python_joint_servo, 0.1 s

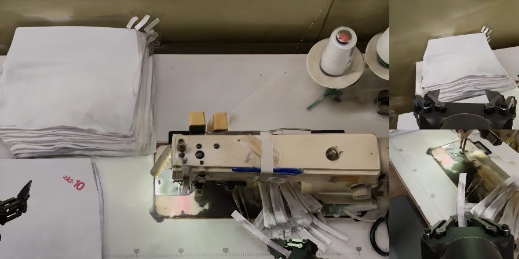R joints 32 11 -129 124 45 -3 16, 298 -200 58, 45 44 -77, 82 -55 17, 15. L joints 105 -37 -56 -125 -52 34 2, 413 337 210, 77 -22 -60, -26 -97 1, 89. Camera 114 -30 1335, 33 0 -94, -1 -100 0
right.servo_j([0.566, 0.186, -2.251, 2.156, 0.793, -0.051, 0.280])
right.gripper.move(0.015)
left.servo_j([1.826, -0.649, -0.984, -2.179, -0.902, 0.597, 0.034])
left.gripper.move(0.089)

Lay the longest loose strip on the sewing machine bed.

right.servo_j([0.448, 0.370, -2.174, 2.181, 0.888, -0.054, 0.459])
right.gripper.move(0.000)
